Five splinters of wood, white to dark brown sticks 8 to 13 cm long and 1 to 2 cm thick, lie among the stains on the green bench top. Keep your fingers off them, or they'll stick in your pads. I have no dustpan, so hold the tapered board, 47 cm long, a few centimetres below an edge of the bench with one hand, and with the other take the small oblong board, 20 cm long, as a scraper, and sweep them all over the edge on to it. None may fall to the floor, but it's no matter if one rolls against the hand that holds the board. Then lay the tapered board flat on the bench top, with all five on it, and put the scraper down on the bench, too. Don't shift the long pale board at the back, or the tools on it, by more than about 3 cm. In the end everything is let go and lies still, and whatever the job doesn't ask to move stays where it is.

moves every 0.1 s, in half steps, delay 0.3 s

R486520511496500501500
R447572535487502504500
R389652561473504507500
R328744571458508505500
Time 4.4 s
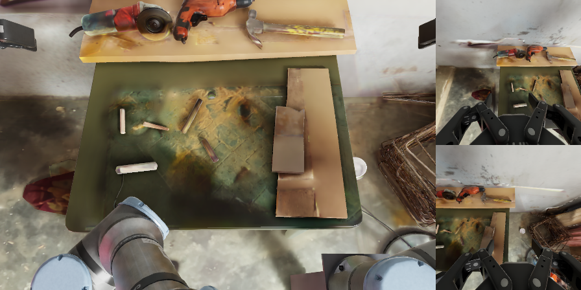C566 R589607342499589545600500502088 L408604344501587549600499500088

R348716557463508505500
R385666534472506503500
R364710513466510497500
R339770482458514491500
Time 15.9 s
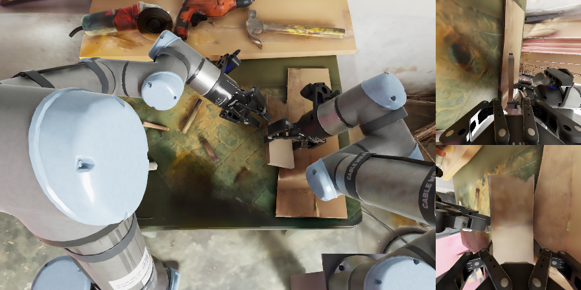C566 R529696335442581500581558497085 L523686347575558468561421499040

L510508496
L509506497
L509506497
L507506496
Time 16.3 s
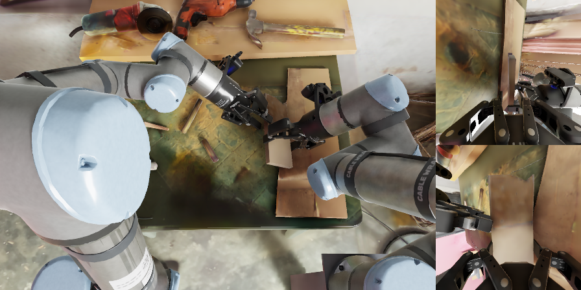C566 R528696335439579500579561497085 L525687347575558468561421499040

L507506496
L507506496
L506506497
L507504499
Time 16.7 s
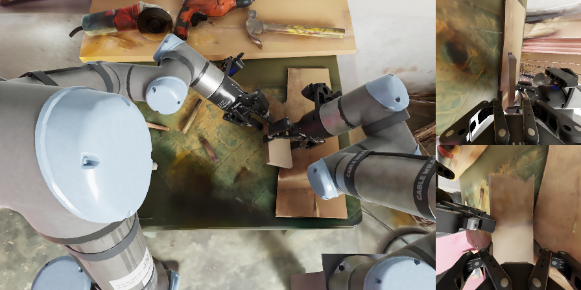C566 R528696335438579500579562498085 L526688347575558468561421499040

L507504499
L509504497
L507504496
L507506496
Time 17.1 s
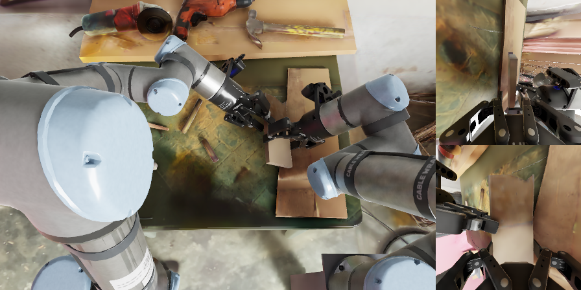C566 R528696335438579500579562498085 L526688346575558468561421499040

L506504497
L504504499
hold
hold
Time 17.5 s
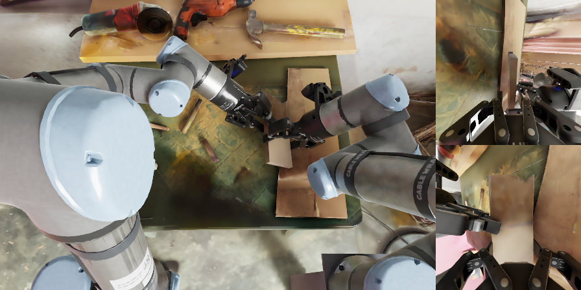C566 R528696335438579500579562498085 L527689346575558468561421499040

hold
hold
L500500500500500500460
L500498500500500500460
L500498500500500500460
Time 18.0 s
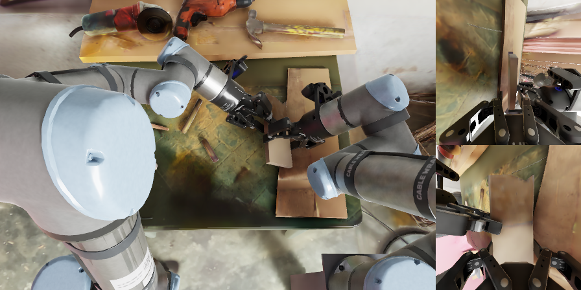C566 R528696335438579500579562498085 L527689346575558468561421499040

hold
L500498500500500500467
L499500499500500500482
L499500499500500500484
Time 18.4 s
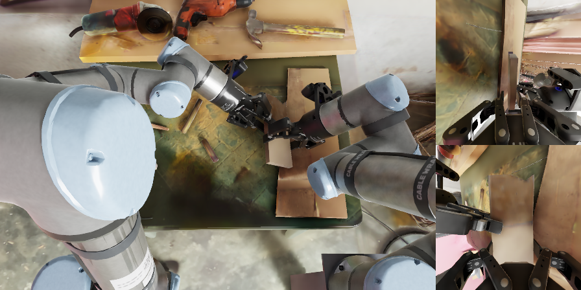C566 R528696335438579500579562498086 L528689346575558468561421499018

L499500499500500500484
R500498500500500500514 L499500499500500500484
L499500499
R508490500 L499500499
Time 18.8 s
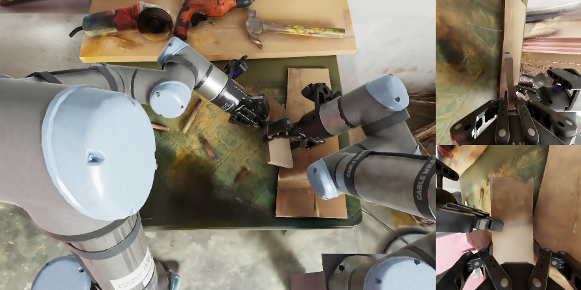C566 R528696335438579500579562498085 L528689346575558468561421499017

R514480500 L499500501
R523472500
R527466502
R523472500
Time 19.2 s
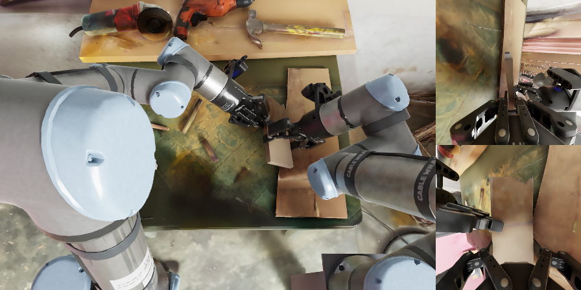C566 R529695335438579500579562498088 L527689345575558468561421500017

R516480502
R508488500
R504494501
hold
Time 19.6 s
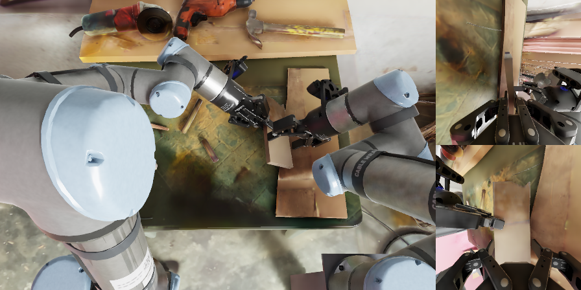C566 R531691335438579500579562498088 L527689346575558468561421499017

hold
hold
hold
R504496499500486500465 L489500494500498503490
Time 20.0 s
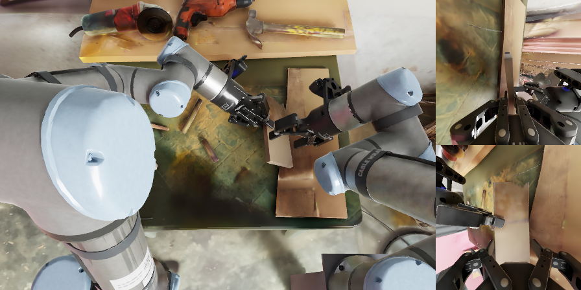C566 R532691335438579500579562498088 L527689346575558468561421499017

R507492499500472500465 L476498493499496504490
R511490497500460500465 L466498491499494507490
R511486497500452500490 L459498490497494508490
R511486500501446499474 L456498487497492508490
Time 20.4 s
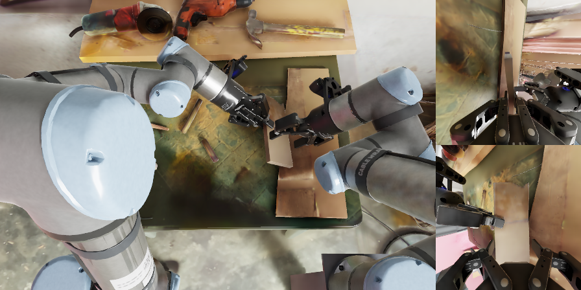C566 R532691335438579499579562499088 L527689346575558468561421500017

R510488501501444499490 L453498487496492510490
R506494511509442492500 L453498487496492510490
R500500520514442486500 L453496487496492510490
R496506530521442482500 L453496487497494511490
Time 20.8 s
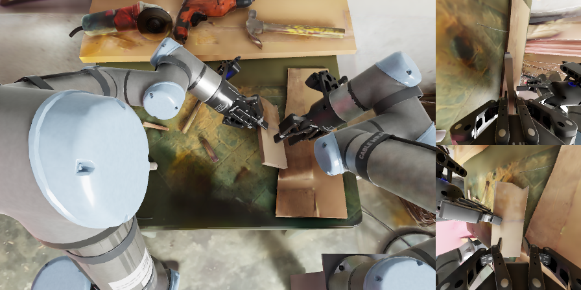C566 R534689335440579486577561516053 L522689345574560470564423502017

R491512534524442479500 L453496487499494510490
R488516537527442476500 L453498487499494510490
R488518540527442476500 L453498487497492508490
R488522537528442475500 L453498487497492508490
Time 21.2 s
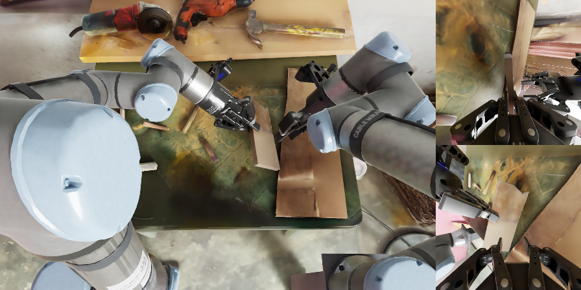C566 R534689337448583479575556535053 L517688344572563471567426505017

R488524537530442476500 L453498487497492508490
R491528531530442476500 L452496488496492510490
R491532528530440476500 L452496488496492510490
R493538521528440475500 L452496488496492510490
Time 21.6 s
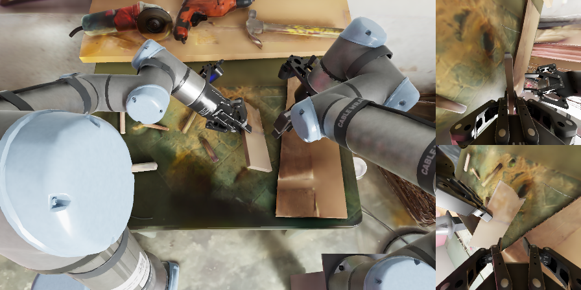C566 R532691342463590478567542561053 L511688342571565472569428508017

R494540517528440475500 L453498487496492510490
R496544513528442475500 L453498487497492508490
R499548510530442476500 L453498487497492508490
R501550504530442476500 L453498487497494508490
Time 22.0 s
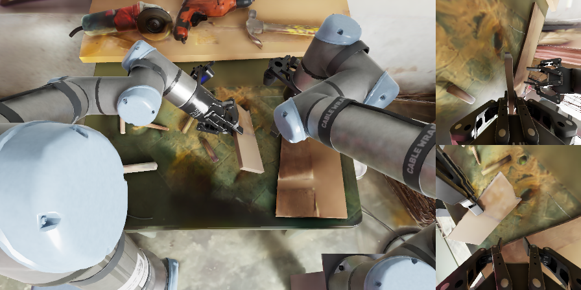C566 R532695346478596482553527580053 L505688341569568474572431512017

R501552501530442476500 L453498487497494511490
R501552501526448478500 L453498487497494511490
R503552500523456480500 L453498487497492511490
R503552500516468485500 L453498487496492510490
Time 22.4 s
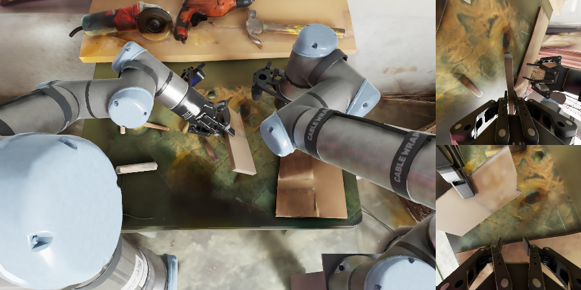C566 R532699347489599490536514592053 L501688340567569475573434515017

R504552499510480490500 L453496487497492508490
R514542497506488494500 L453496487497492508490
R524534496503494497500 L453496487497492508490
R534522495 L452498485497492508490
